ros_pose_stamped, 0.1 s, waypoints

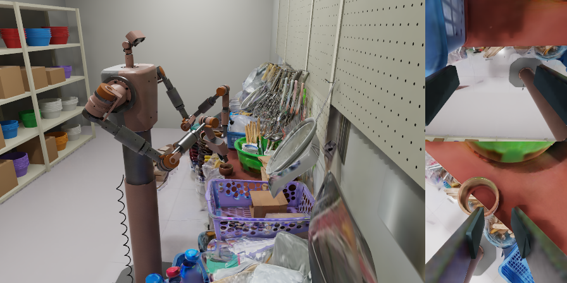R 471 75 117, 35 36 -87, 70 -71 -1, 30. L 457 416 162, 1 3 -100, 1 -100 -3, 78. Camera 573 -1559 819, -10 93 -34, 99 10 0
right_pose: {position: {x: 0.4706, y: 0.0752, z: 0.1170}, orientation: {x: -0.894, y: -0.366, z: -0.239, w: 0.101}}
right_gripper: {position: 0.0296}
left_pose: {position: {x: 0.4566, y: 0.4160, z: 0.1619}, orientation: {x: -1.000, y: -0.005, z: -0.003, w: 0.013}}
left_gripper: {position: 0.0780}

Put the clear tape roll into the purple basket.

right_pose: {position: {x: 0.4793, y: 0.0881, z: 0.0930}, orientation: {x: -0.893, y: -0.368, z: -0.240, w: 0.099}}
right_gripper: {position: 0.0297}
left_pose: {position: {x: 0.4550, y: 0.4138, z: 0.1616}, orientation: {x: -1.000, y: -0.004, z: -0.003, w: 0.013}}
